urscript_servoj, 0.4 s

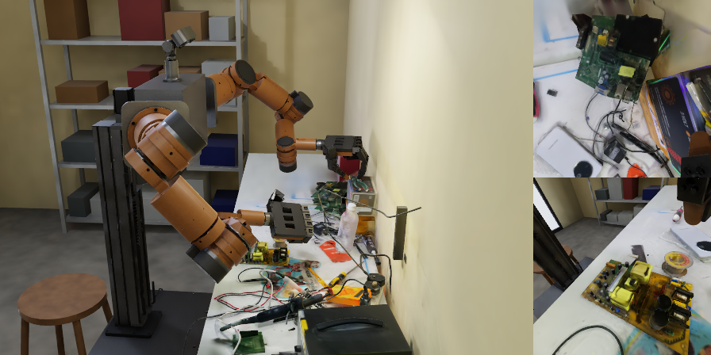R joints 131 -83 -11 82 -41 -80 -27, 319 -16 129, -38 70 -60, -81 6 58, 68, tips -95 -69 153, -115 -139 155, -92 -160 153, -37 -90 43, -19 -109 35. L joints -128 -55 -15 95 -131 77 -102, 570 273 219, 15 -11 -98, 88 47 8, 42, tips -96 77 147, -99 120 152, -75 137 148, -37 90 42, -18 109 35. Camera 435 -1776 951, -10 93 -34, 99 11 0
servoj([2.2925, -1.4458, -0.1866, 1.4266, -0.7082, -1.3916, -0.4686]) # right
rq_move(140) # right
set_thumb([-0.095, -0.069, 0.153]) # right
set_index([-0.115, -0.139, 0.155]) # right
set_middle([-0.092, -0.160, 0.153]) # right
set_ring([-0.037, -0.090, 0.043]) # right
set_little([-0.019, -0.109, 0.035]) # right
servoj([-2.2310, -0.9548, -0.2577, 1.6577, -2.2824, 1.3459, -1.7856]) # left
rq_move(184) # left
set_thumb([-0.096, 0.077, 0.147]) # left
set_index([-0.099, 0.120, 0.152]) # left
set_middle([-0.075, 0.137, 0.148]) # left
set_ring([-0.037, 0.090, 0.042]) # left
set_little([-0.018, 0.109, 0.035]) # left

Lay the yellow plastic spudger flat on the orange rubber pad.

rq_move(142) # right
set_thumb([-0.094, -0.070, 0.152]) # right
set_index([-0.115, -0.140, 0.155]) # right
servoj([-2.2879, -0.9144, -0.2724, 1.7842, -2.3624, 1.3861, -1.6884]) # left
rq_move(186) # left
set_middle([-0.075, 0.137, 0.149]) # left
set_ring([-0.037, 0.091, 0.042]) # left
set_little([-0.019, 0.109, 0.034]) # left
